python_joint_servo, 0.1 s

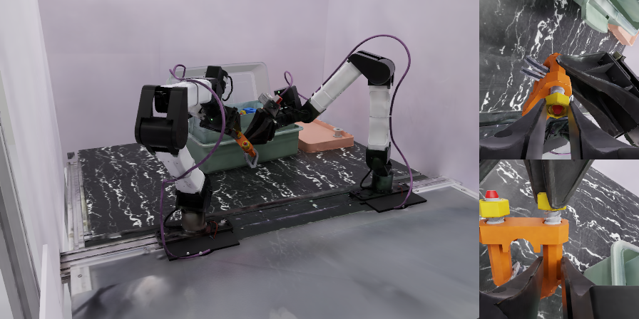R joints 40 94 45 32 -58 -40, 231 63 154, -17 97 -16, 88 22 43, 17. L joints -38 51 47 -37 -1 -78, 205 108 193, 60 -43 -67, 39 -57 72, 22. Camera -919 553 583, 86 -35 -37, -38 -93 0
right.servo_j([0.699, 1.648, 0.793, 0.559, -1.020, -0.705])
right.gripper.move(0.017)
left.servo_j([-0.658, 0.895, 0.813, -0.650, -0.024, -1.366])
left.gripper.move(0.022)

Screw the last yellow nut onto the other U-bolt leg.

right.servo_j([0.699, 1.649, 0.792, 0.567, -1.024, -0.709])
right.gripper.move(0.000)
left.servo_j([-0.701, 0.921, 0.797, -0.558, -0.014, -0.749])
left.gripper.move(0.000)
